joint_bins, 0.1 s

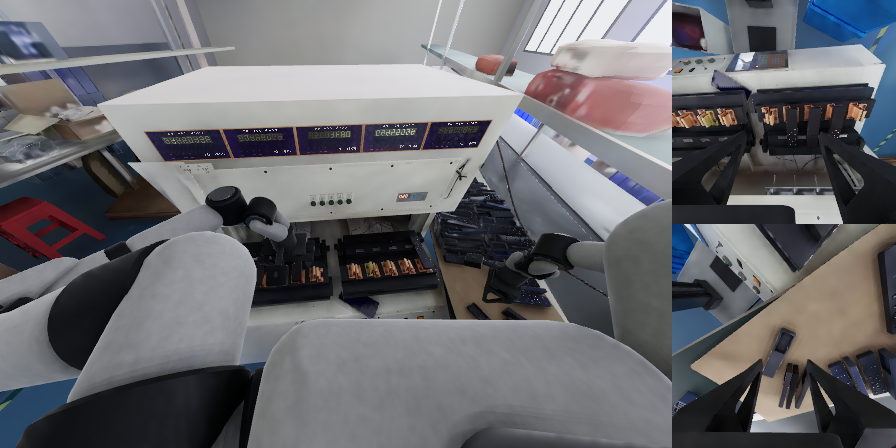R joints -35 86 -63 -106 25 36 -36, 324 -415 143, -4 5 -100, 77 -64 -7, 54. L joints -3 74 -5 -141 -22 -51 -91, 349 183 264, -1 -3 -100, -2 100 -3, 89. Torso joints 680. Base. Camera 65 60 715, 70 0 -72, 1 -100 0

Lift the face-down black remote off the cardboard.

132 126 131 134 150 134 142 158 128 128 128 128 128 128 128 252 128 128 128 128
